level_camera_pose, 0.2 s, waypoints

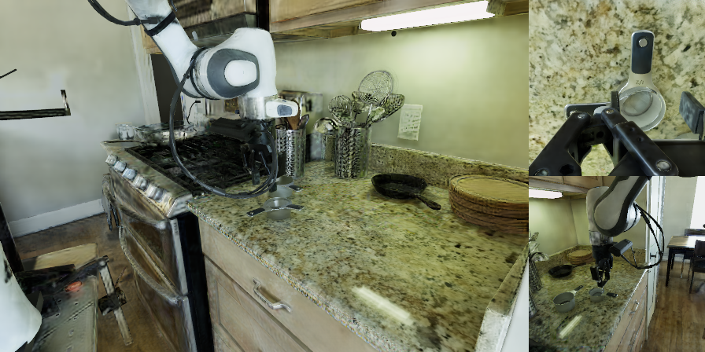R -9 266 671, 3 100 4, -65 -1 76, 60. Camera 365, -1 34 94, 100 3 0
R498566418503600504435499576060

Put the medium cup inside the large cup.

R497568417503600504435499576052
